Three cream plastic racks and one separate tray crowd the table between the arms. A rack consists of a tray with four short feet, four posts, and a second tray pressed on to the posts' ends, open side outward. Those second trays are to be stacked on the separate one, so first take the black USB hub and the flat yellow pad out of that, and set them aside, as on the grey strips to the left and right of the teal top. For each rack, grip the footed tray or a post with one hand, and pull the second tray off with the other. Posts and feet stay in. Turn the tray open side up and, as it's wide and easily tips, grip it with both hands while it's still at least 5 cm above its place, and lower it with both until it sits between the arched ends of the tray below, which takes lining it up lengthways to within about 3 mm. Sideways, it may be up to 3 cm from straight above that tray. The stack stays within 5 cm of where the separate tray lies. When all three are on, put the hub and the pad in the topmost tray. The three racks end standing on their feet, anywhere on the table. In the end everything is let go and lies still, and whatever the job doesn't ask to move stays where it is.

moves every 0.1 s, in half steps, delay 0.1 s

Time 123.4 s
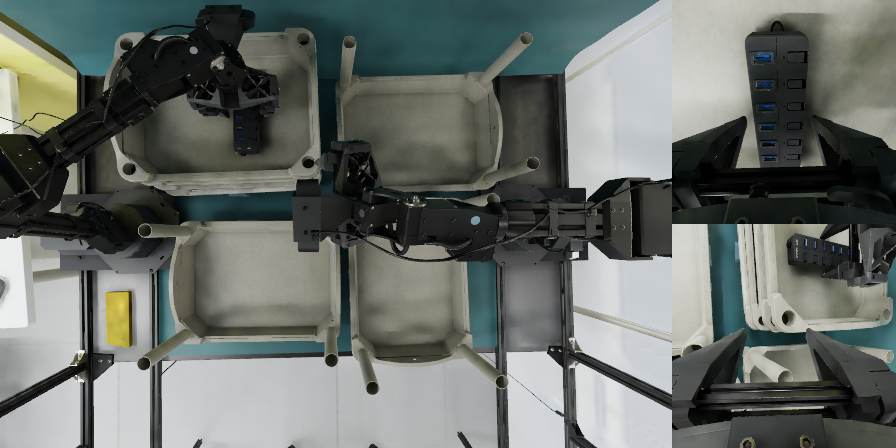C587 R498639272447578533501461592058 L462667311499600498600501503071

L497490504
L498488505
L499488503
L501490502
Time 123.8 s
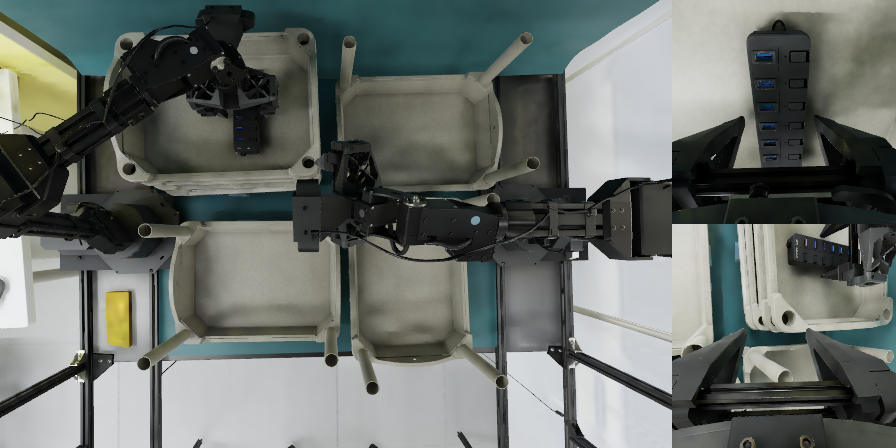C587 R498639272447578533501461592058 L462667311498600498600502503073

L502490504
L502490504
L501492502
L500494500
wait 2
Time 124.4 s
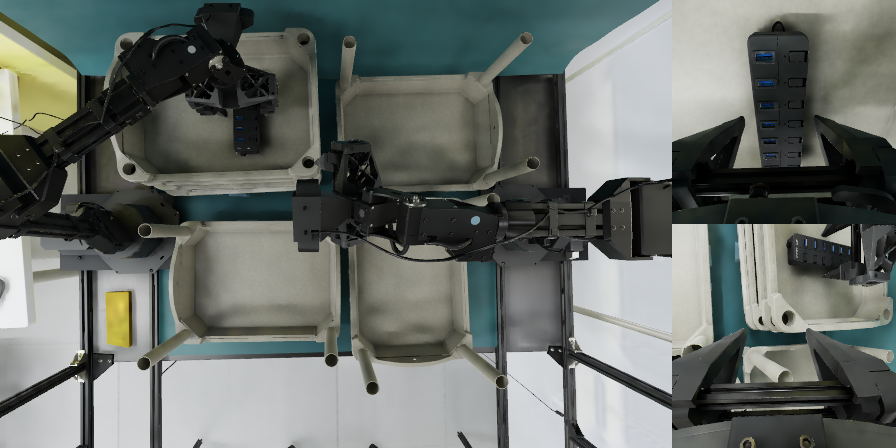C587 R498639272447578533501461592058 L462666311499600499600501503073

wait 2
L500490500
L500480500
L494446489499502503500
L492416480498506505500
